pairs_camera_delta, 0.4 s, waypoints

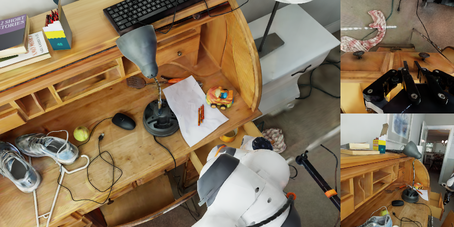R 278 237 1265, -4 39 92, -87 43 -22, 20. Camera 1311, 0 -49 -87

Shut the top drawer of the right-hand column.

position x=-26 y=-68 z=+44 rotation rx=+7.0 ry=+0.8 rz=+0.3 grip=+1
